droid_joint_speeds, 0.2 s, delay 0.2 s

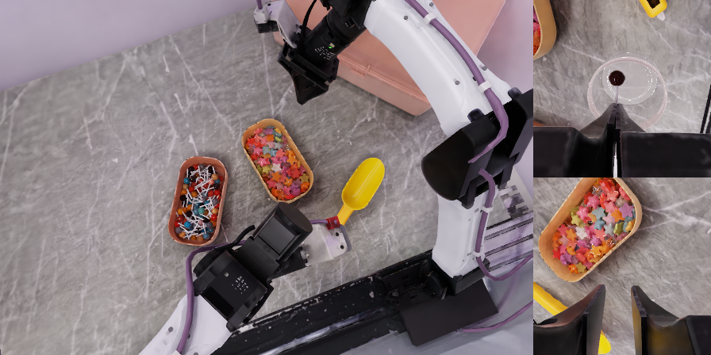R joints 9 126 125 -80 -33 -40, 415 -169 163, 5 55 -83, 79 -53 -31, 25. L joints -62 95 69 -37 9 26, 163 -30 103, 7 -47 -88, -100 -1 -8, 2. Camera 146 -8 752, 23 -7 -97, -35 -94 -1

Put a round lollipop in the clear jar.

[0.00, 0.00, 0.00, 0.00, 0.00, 0.00, 0.71, -0.01, 0.13, -0.02, 0.01, 0.00, 0.00, 1.00]
